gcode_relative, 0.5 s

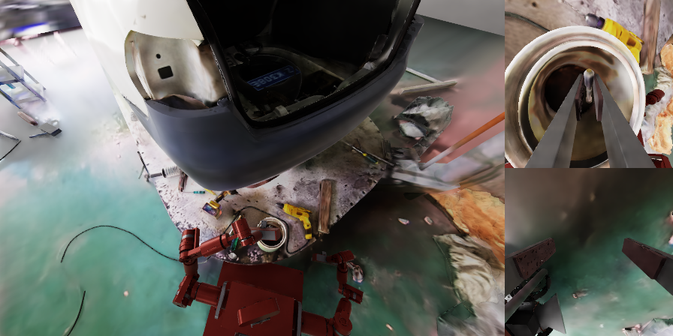R 376 -400 -307, 2 2 -100, 2 -100 -2, 94. L 412 10 141, 43 -30 -85, 9 -92 37, 11. Base. Head 28 24. Camera 177 53 1093, 53 12 -84, 22 -98 -1

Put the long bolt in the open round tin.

T2 G91 G1 X-3.3 Y-8.9 Z-25.8 A10.3 B-2.5 C-13.7 S0.0
